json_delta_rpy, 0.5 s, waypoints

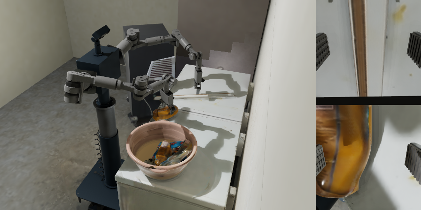R 411 97 97, 0 26 -96, 84 -53 -15, 79. L 531 484 59, 1 0 -100, 40 -92 0, 79. Camera 903 -1476 1269, -28 78 -56, 94 34 0

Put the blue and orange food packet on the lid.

{"right": {"position": {"x": 79.2, "y": -158.4, "z": 100.7}, "rotation": {"roll": 1.2, "pitch": -6.3, "yaw": 19.5}, "grip": 1.00}, "left": {"position": {"x": 0.0, "y": -0.2, "z": -0.1}, "grip": 1.00}}
